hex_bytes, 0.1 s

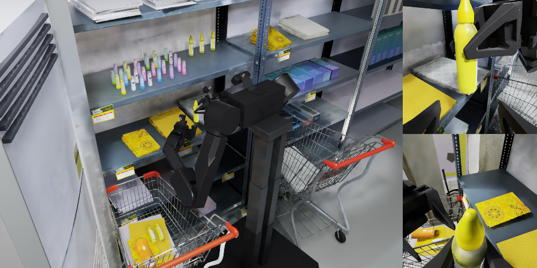R -30 941 1597, -92 30 -24, -25 1 97, 28. L -52 987 1536, 44 0 90, 90 0 -44, 59. Camera 1214, 0 56 83, 100 0 0

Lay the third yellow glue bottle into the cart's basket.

7FB80A800800800800FFF7FD8068017F38107F265A
